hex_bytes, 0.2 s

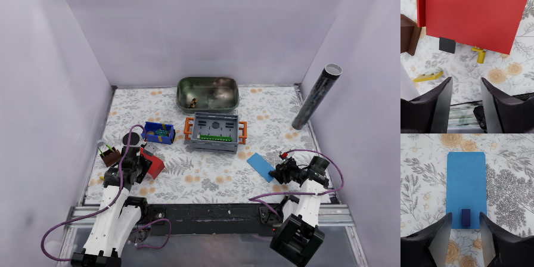R 323 906 380, -53 54 65, 78 0 63, 40. L -285 857 353, -7 83 55, 86 33 -38, 39. Camera 975, -1 84 54, 100 1 0

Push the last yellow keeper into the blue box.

8008008008008008009197C47808108847A1662940
